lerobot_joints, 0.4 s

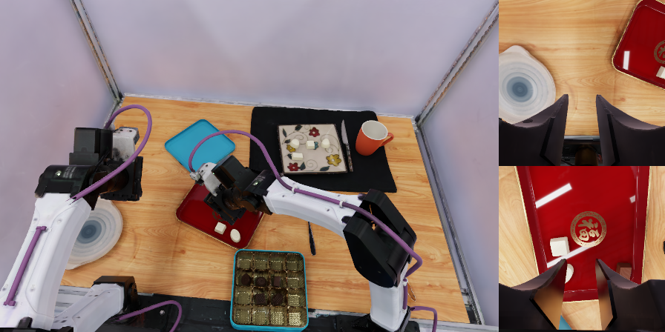R joints 56 114 84 -27 -4 -7, 263 91 71, 26 48 -84, 90 -45 2, 37. L joints 4 58 58 -55 2 3, 239 316 193, 58 0 -81, 0 -100 0, 34. Camera -110 20 847, 56 2 -83, 8 -100 3
{"right_j1.pos": 55.9, "right_j2.pos": 114.4, "right_j3.pos": 84.3, "right_j4.pos": -26.8, "right_j5.pos": -3.5, "right_j6.pos": -6.7, "right_grip.pos": 44, "left_j1.pos": 3.9, "left_j2.pos": 57.9, "left_j3.pos": 58.0, "left_j4.pos": -54.8, "left_j5.pos": 2.4, "left_j6.pos": 3.4, "left_grip.pos": 40}

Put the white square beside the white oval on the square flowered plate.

{"right_j1.pos": 58.5, "right_j2.pos": 115.2, "right_j3.pos": 82.1, "right_j4.pos": -22.4, "right_j5.pos": -6.9, "right_j6.pos": -9.7, "right_grip.pos": 50, "left_j1.pos": 3.9, "left_j2.pos": 57.9, "left_j3.pos": 58.0, "left_j4.pos": -54.8, "left_j5.pos": 2.4, "left_j6.pos": 3.4, "left_grip.pos": 40}
